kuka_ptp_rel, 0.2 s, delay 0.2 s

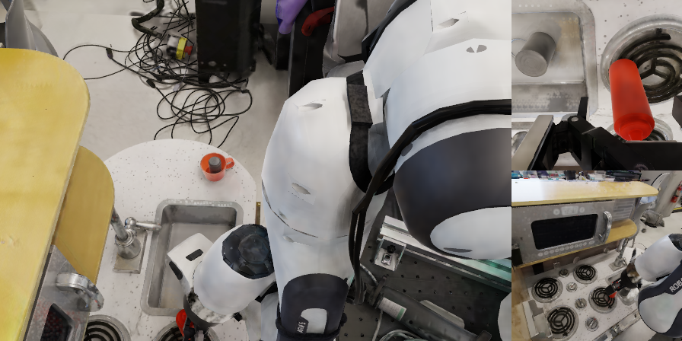R joints 2 47 -2 -131 -3 198 2, 548 6 83, 31 1 -95, -4 100 0, 80. Camera 414 239 946, 5 -54 -84, -100 -9 0

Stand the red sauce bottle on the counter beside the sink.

GRIP(53.9)
